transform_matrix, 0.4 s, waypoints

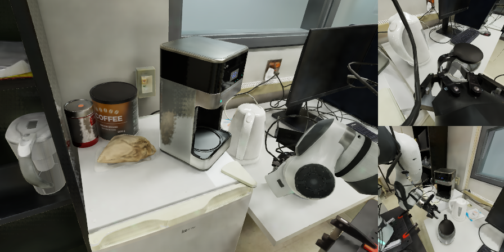R 405 -140 158, 42 -73 -54, -85 -52 5, 58. Camera 159 506 659, 66 -53 -54, -59 -81 7
matrix: 0.315 -0.852 0.418 0.405 -0.441 -0.522 -0.730 -0.140 0.840 0.046 -0.540 0.158; gripper: 0.058

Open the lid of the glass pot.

matrix: 0.166 -0.982 0.090 0.385 -0.478 -0.160 -0.864 -0.153 0.862 0.100 -0.496 0.183; gripper: 0.080
